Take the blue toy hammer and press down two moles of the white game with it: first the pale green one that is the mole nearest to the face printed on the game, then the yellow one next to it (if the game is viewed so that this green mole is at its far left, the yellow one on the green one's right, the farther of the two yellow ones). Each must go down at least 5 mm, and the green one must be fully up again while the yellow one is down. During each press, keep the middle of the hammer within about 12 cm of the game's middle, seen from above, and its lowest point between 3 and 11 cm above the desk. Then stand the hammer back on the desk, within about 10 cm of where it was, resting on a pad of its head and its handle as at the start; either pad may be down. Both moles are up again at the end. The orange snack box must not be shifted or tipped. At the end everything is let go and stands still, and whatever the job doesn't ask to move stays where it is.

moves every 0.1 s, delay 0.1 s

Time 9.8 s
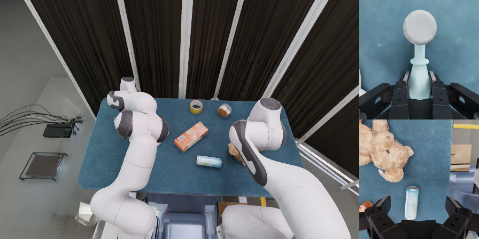C555 R581711359502600500494500400085e573625241 L411781448480597484435500576028e465667359

L500500500500499499472
L500500500500500499472
hold
hold
hold
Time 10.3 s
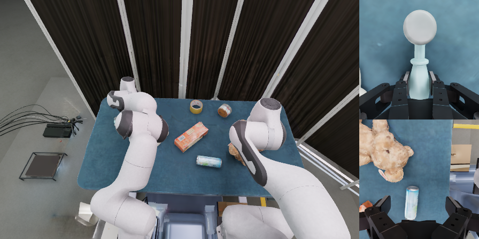C555 R581711359502600500494500400085e573625241 L411781448481597484434500575028e465667359

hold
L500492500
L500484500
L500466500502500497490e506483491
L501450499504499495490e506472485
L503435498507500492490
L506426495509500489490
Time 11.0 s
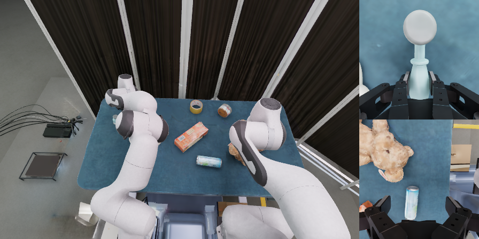C555 R581711359502600500494500400085e573625241 L410774450483598486435499576028e465665358

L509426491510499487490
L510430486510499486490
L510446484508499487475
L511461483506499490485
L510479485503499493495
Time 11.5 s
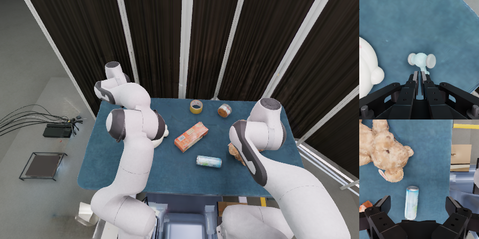C555 R581711359502600500494500400085e573625241 L409750452495600498435498576003e463652351

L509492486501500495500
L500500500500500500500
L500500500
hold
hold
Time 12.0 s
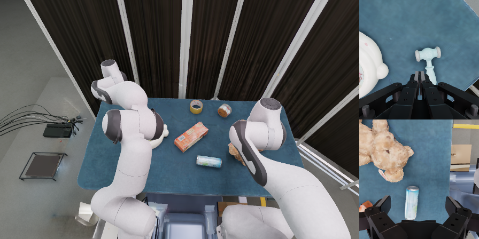C555 R581711359502600500494500400085e573625241 L410746451498600501434498575001e461648348

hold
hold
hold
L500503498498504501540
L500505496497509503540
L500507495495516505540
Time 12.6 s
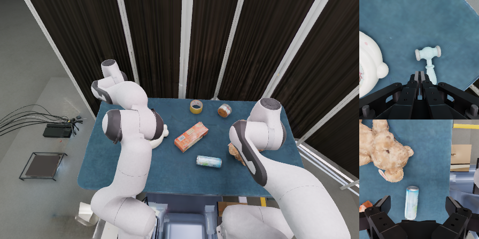C555 R581711359502600500494500400085e573625241 L411746452498600501436498576008e462648348

L500509493494521507540
L500510493494524508532
L500511493494525509519
L501511493495525510506
L501511493496525511500
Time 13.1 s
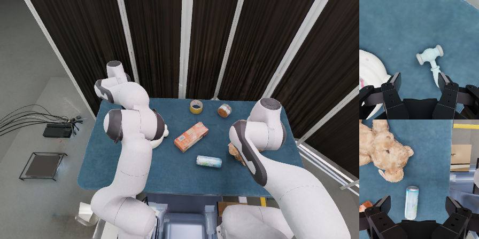C555 R581711359502600500494500400085e573625241 L411749450491600496457500590059e463649348

L502511491496526511500
L503511490497526511500
L503510489497526511500
L503509489498526511500
L503508488498526510500
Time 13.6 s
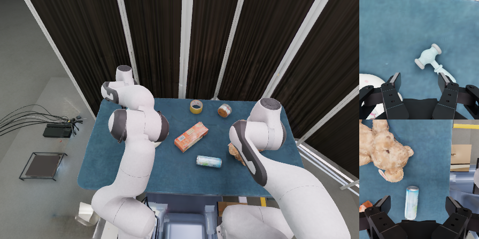C555 R581711359502600500494500400085e573625241 L412755449476597497490500600059e467649348

L503507487499526510500
L504505485499525510500
L505504484500525510500
L506502483500525509500
L508502483501526509500
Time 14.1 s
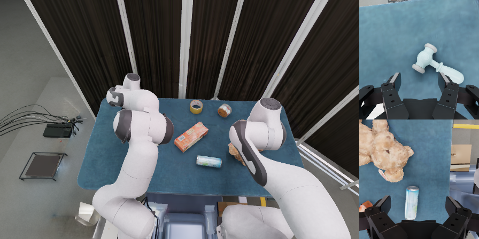C555 R581711359502600500494500400085e573625241 L412760449464593506521502598059e471649346

L508501482501526508500
L508501482502525507500
L508499483501519505500
L508498483501518504500
L508498484502518505500
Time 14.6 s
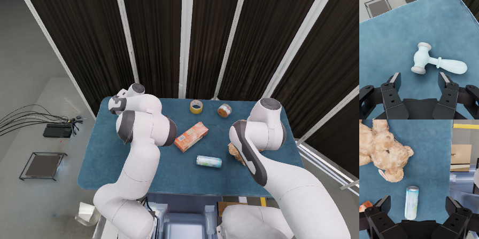C555 R581711359502600500494500400085e573625241 L413763447458589519546503589059e474647344

L508497486502517504500
L509498485502516504500
L510499485502516503500
L509497486501512502500
L508495487501508501500
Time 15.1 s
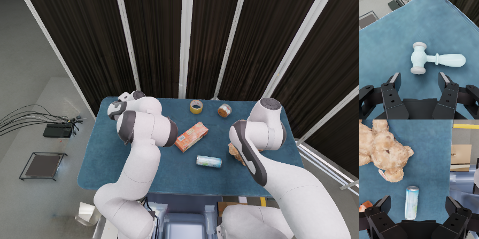C555 R581711359502600500494500400085e573625241 L413765446457585529561504579059e475647343

L508493488500505500500
L508492490500503499500
L508492490500503499500
L508492490
L507493490
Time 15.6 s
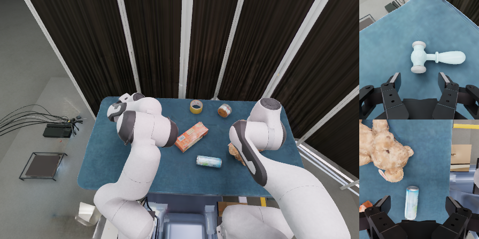C555 R581711359502600500494500400085e573625241 L414765445457585531563504578059e475646343

L505495492
L503498495
hold
L499501501
L498502503
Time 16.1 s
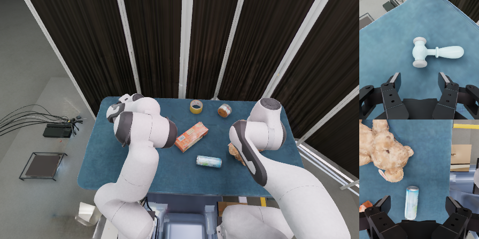C555 R581711359502600500494500400085e573625241 L416763442459586531564503577059e474643340

L498502503
L498502503
L498502503
L498502503
L498502503
L498502503
L498502503
L494509505
L491516508
L486526511
L484532513
L486528512
L487525512
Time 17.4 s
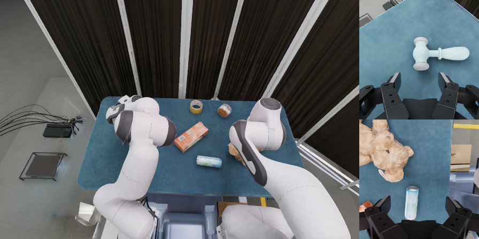C555 R581711359502600500494500400085e573625241 L413768444458585531564504576059e473647344

L490521511
L493518511501499499500
L494515510
L495513510
L496512509
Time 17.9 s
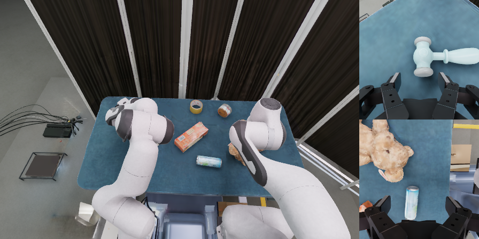C555 R581711359502600500494500400085e573625241 L409776446457585531565505576059e471653349

L496511509
L497508508
L497508508
L497508507
L498508507
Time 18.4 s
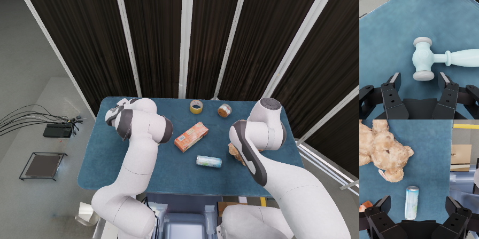C555 R581711359502600500494500400085e573625241 L407779447457585531565505576059e470655351

L498506506
L499504506
L500503506
L501502505
L501501505
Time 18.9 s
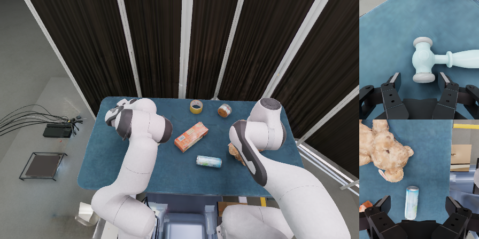C555 R581711359502600500494500400085e573625241 L407780448457585531565505576059e469657352

L500501504
L500501503500499499460
L500501501500499500460
L500501500500500500460
L500500499499500500460
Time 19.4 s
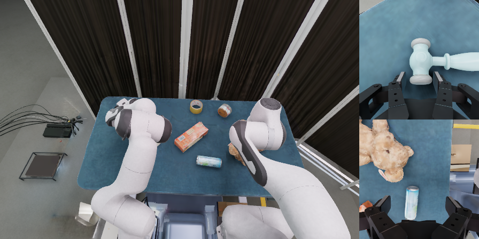C555 R581711359502600500494500400085e573625241 L407780449458585532564503577031e469657353

L500501498499500500469
L500500498499500500469
L500500498499500500469
hold
hold
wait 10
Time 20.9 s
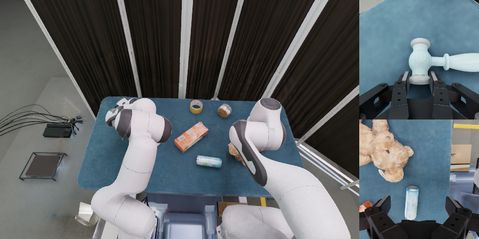C555 R581711359502600500494500400085e573625241 L407780449458585531564503577031e468656353

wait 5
L499492497498501499490
L498484496497502498490
L497471495494504496490
L497458496493506494490
L497453498491510491490
L496452499490513489490
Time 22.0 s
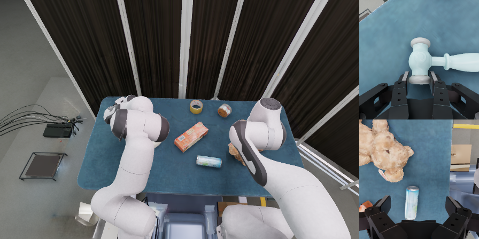C555 R581711359502600500494500400085e573625241 L405777446461589523566509574031e465652350

L494459500488514489490
L491468500488515490490
L490476500487515492490
L491483501486516493490
L491486503486516495490
